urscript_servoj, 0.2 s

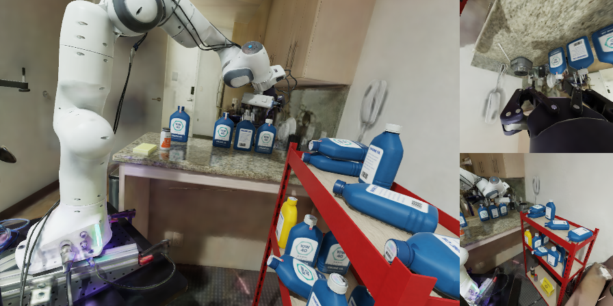R joints -6 4 -3 -111 47 162 -55, 738 -110 281, 80 10 -59, -11 99 2, 73. Camera -196 -661 342, 75 61 -27, 66 -74 15
servoj([-0.0965, 0.0736, -0.0523, -1.9309, 0.8252, 2.8309, -0.9586])
rq_move(38)

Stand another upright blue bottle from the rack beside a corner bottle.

servoj([-0.1136, -0.0229, -0.0745, -2.0370, 0.8035, 2.8929, -0.9334])
rq_move(37)
